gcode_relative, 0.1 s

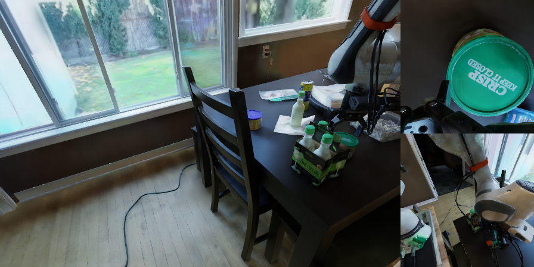R 411 -283 75, 1 1 -100, 56 83 1, 88. Camera 105 394 494, 77 -33 -54, -44 -89 -8

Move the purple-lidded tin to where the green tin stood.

G91 G1 X13.2 Y4.5 Z3.5 A0.1 B-0.2 C0.8 S88.4
